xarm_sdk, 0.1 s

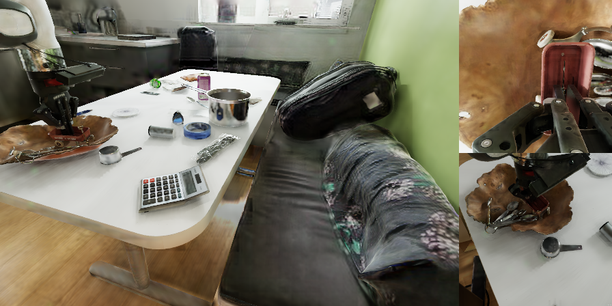R 404 212 52, 0 0 -100, -80 -60 0, 12. Camera 262 -508 333, 67 55 -50, 66 -75 4
arm.set_servo_cartesian([403.7, 212.4, 51.8, -179.9, 0.1, -53.4])
arm.set_gripper_position(112)

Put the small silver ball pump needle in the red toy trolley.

arm.set_servo_cartesian([400.3, 211.6, 79.6, -179.9, 0.1, -53.7])
arm.set_gripper_position(116)
